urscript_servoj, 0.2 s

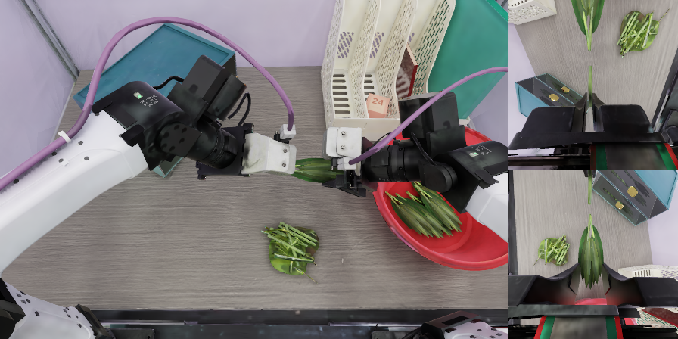R joints 17 73 57 -32 -43 -61, 286 -121 195, 26 79 -55, 94 -9 32, 42. L joints -42 93 89 -57 8 56, 292 56 213, 26 -43 -86, -94 8 -33, 7. Camera -7 4 707, 50 2 -86, 1 -100 -2
servoj([0.2913, 1.2737, 0.9882, -0.5628, -0.7503, -1.0624]) # right
rq_move(130) # right
servoj([-0.7263, 1.6175, 1.5524, -0.9943, 0.1412, 0.9715]) # left
rq_move(235) # left

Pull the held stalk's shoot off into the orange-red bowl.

servoj([0.2849, 1.2734, 0.9890, -0.5657, -0.7469, -1.0580]) # right
rq_move(149) # right
rq_move(251) # left
